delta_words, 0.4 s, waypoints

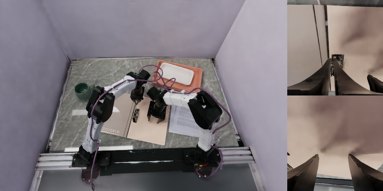R 70 938 411, -15 99 2, 96 16 -21, 55. L -37 903 524, 1 98 19, 98 3 -19, 8. Camera 957, 1 85 53, 100 -1 0

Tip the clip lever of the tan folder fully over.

R right 19 down 23 near 6 tipnear 1 tipright 4 open 1 L right 4 down 32 away 11 tipnear 4 cw 1 close 6
